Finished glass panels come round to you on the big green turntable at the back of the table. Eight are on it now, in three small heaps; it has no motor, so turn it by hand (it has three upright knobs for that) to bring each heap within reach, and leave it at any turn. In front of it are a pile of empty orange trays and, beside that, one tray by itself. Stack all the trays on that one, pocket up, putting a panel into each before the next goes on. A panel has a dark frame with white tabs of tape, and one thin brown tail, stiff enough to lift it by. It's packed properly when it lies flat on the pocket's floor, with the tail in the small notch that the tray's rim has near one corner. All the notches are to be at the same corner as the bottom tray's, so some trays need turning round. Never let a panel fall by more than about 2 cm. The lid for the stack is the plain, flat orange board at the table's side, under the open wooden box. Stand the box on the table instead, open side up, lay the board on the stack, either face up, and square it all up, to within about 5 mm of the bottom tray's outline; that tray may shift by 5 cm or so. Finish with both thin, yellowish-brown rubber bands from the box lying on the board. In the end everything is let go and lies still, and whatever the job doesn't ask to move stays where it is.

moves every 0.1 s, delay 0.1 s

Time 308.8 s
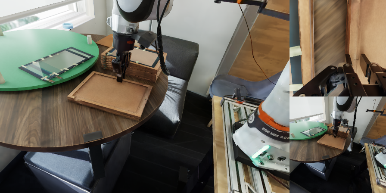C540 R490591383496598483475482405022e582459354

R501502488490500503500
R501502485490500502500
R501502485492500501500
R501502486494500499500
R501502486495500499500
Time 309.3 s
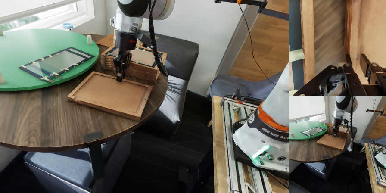C540 R490591383491597476475474407022e583459356

R501502486496500499500
R501502486496500499500
R501502486497500499500
R501502486497499498500
R501502488497499499500
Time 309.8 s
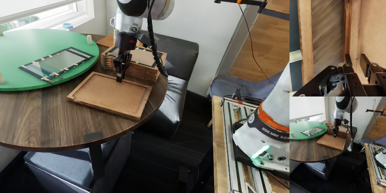C540 R489591381492596474475473407022e582459356

R501501491
R501501492
R501501493
R501501494
R501501495
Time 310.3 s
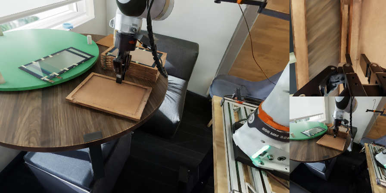C540 R490591380492596473476472407022e582459356

R500501497
R500500498
hold
hold
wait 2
R500500500500500500478
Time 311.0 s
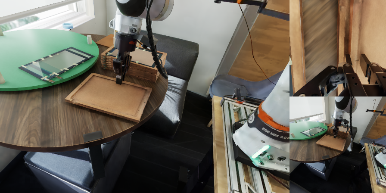C540 R490591379493596472476471407021e582460356

R500500500500500500478
R500500500500500500480
R500499501501500500486
R500499501501500500486
R500499501501500500486
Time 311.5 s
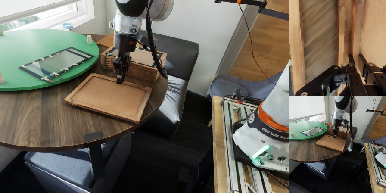C540 R490591379493596472476471407013e582460356

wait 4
R500496502
R500492502
R500488502
R501483502
R501479503500501500490
R501474504
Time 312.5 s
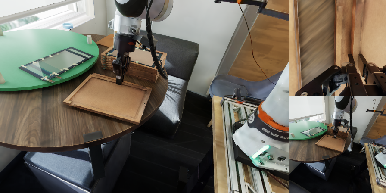C540 R489591378493596471477471407013e583459355

R501467505
R500461505
R501456505
R502453505
R502453505501502500490
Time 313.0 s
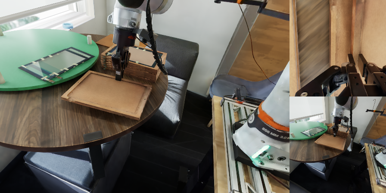C540 R489583377493595470477469408013e585458353

R503453506
R503456506
R503460506501502500490
R503469506
R503476507
